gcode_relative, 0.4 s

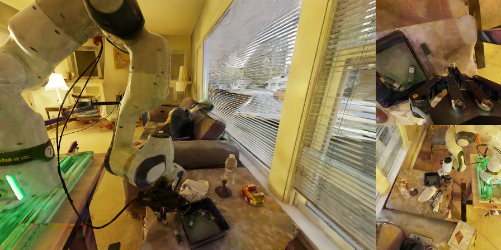R 388 -28 74, 1 1 -100, -96 29 -1, 10. Camera 357 -489 587, 24 93 -28, 97 -25 2

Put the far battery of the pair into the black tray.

G91 G1 X54.1 Y-19.9 Z-0.7 A-0.2 B0.3 C2.0 S0.0
